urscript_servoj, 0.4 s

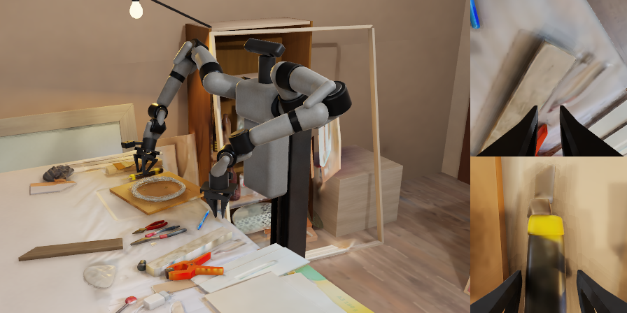R joints -20 114 -54 -124 90 13 -8, 331 -401 24, 41 18 -89, 3 -98 -18, 47. L joints -65 77 -76 -123 -22 -8 -67, 381 215 94, 0 1 -100, -67 74 1, 19. Torso joints 704. Base. Camera 1194 1408 805, -55 -76 -34, -81 59 0
servoj([-0.3535, 1.9818, -0.9447, -2.1555, 1.5641, 0.2273, -0.1328]) # right
rq_move(122) # right
servoj([-1.1336, 1.3509, -1.3207, -2.1530, -0.3781, -0.1423, -1.1687]) # left
rq_move(201) # left
set_torso([0.704])
set_base([0.000, 0.000, 0.0000])

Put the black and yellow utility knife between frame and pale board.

servoj([-0.3731, 2.0040, -0.9451, -2.1607, 1.5687, 0.2312, -0.1328]) # right
rq_move(118) # right
rq_move(198) # left
set_base([0.000, 0.000, 0.0006])
